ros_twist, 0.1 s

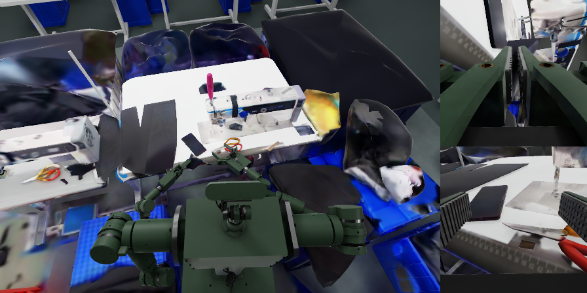R 534 36 63, 74 65 -19, 65 -76 -9, 83. L 455 210 55, 79 -58 -20, 4 -27 96, 5. Camera -188 42 1182, 55 -1 -83, -3 -100 -1

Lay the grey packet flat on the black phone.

right_twist: {linear: {x: 0.003, y: -0.072, z: -0.024}, angular: {x: -0.35, y: 0.26, z: -0.36}}
right_gripper: {position: 0.085}
left_twist: {linear: {x: -0.146, y: 0.137, z: -0.167}, angular: {x: 0.08, y: 0.36, z: 0.11}}
left_gripper: {position: 0.000}
